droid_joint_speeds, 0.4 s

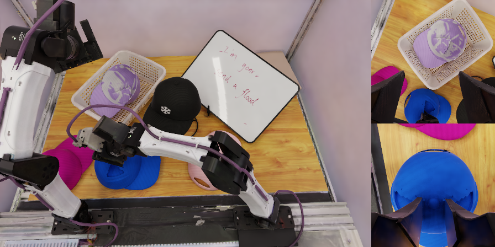R joints 66 124 104 -30 -12 -14, 199 206 107, 7 65 -76, 99 -10 0, 29. L joints -15 103 130 -73 -25 -28, 413 255 362, 72 24 -65, 37 -93 6, 84. Camera -84 -48 847, 49 0 -87, -3 -100 -1

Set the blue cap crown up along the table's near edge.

[0.00, 0.00, -0.03, 0.04, 0.00, 0.00, 1.00, -0.04, 0.13, 0.10, -0.04, -0.10, 0.08, 0.00]
